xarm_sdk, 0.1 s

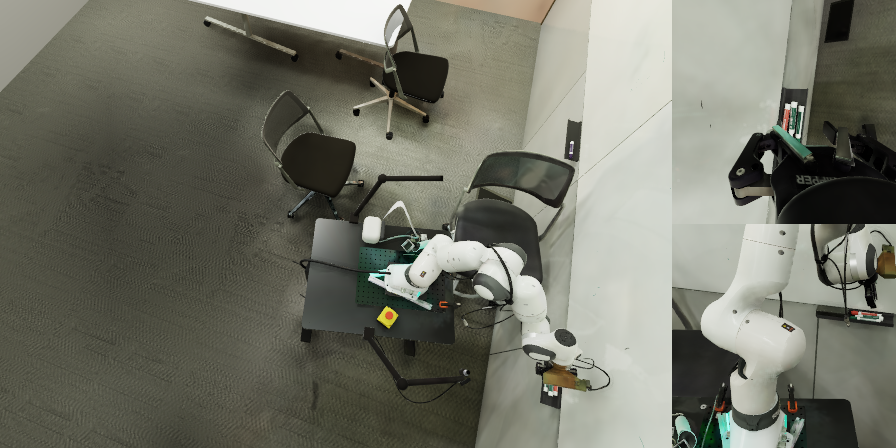R 569 -379 130, 32 -35 -88, -93 7 -37, 76. Camera -333 -531 1768, -6 41 -91, 99 14 0
arm.set_servo_cartesian([569.4, -379.3, 129.6, -157.4, -17.5, -101.2])
arm.set_gripper_position(738)

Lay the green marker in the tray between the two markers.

arm.set_servo_cartesian([567.3, -377.4, 129.4, -157.9, -18.0, -101.1])
arm.set_gripper_position(847)
